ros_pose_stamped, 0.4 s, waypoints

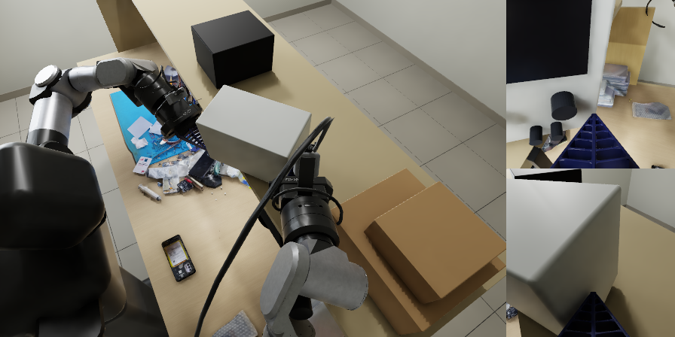R 525 -106 539, 47 83 -31, 87 -50 1, 0. L 377 94 471, 29 -90 -31, -95 -31 0, 0. Camera 261 -369 1060, 28 48 -83, 87 -49 1
right_pose: {position: {x: 0.5254, y: -0.1064, z: 0.5393}, orientation: {x: -0.698, y: -0.407, z: -0.511, w: 0.293}}
right_gripper: {position: 0.0000}
left_pose: {position: {x: 0.3771, y: 0.0935, z: 0.4707}, orientation: {x: 0.656, y: -0.476, z: 0.473, w: 0.346}}
left_gripper: {position: 0.0000}

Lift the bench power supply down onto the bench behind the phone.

right_pose: {position: {x: 0.5209, y: -0.1026, z: 0.5385}, orientation: {x: -0.691, y: -0.417, z: -0.507, w: 0.303}}
left_pose: {position: {x: 0.3767, y: 0.0964, z: 0.4738}, orientation: {x: 0.654, y: -0.474, z: 0.477, w: 0.347}}
